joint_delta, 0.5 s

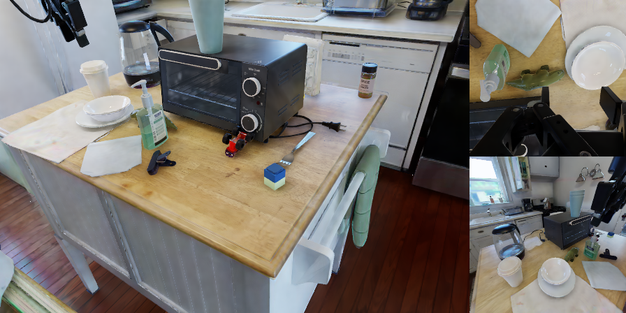R joints 4 -23 17 -145 6 134 27, 430 167 269, 20 3 -98, 15 99 6, 58. Camera -20 -540 437, 69 45 -56, 52 -86 -5

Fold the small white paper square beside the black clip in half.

R506418447365571565483464
